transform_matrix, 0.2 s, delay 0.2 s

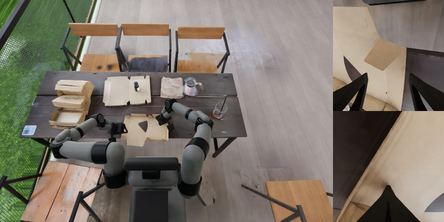R 415 -33 14, -5 16 -99, -52 84 16, 0. L 335 238 48, 3 -42 -91, 5 91 -42, 59. Camera -126 -35 1210, 47 -2 -88, -1 -100 2
right matrix: -0.853 -0.519 -0.051 0.415 -0.520 0.839 0.157 -0.033 -0.039 0.160 -0.986 0.014; gripper: 0.000
left matrix: -0.998 0.050 0.033 0.335 0.031 0.907 -0.420 0.238 -0.051 -0.418 -0.907 0.048; gripper: 0.059

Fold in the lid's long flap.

right matrix: -0.853 -0.518 -0.059 0.411 -0.521 0.842 0.139 -0.035 -0.023 0.149 -0.989 0.010
left matrix: -0.998 0.050 0.035 0.339 0.031 0.907 -0.421 0.236 -0.053 -0.419 -0.907 0.044; gripper: 0.060
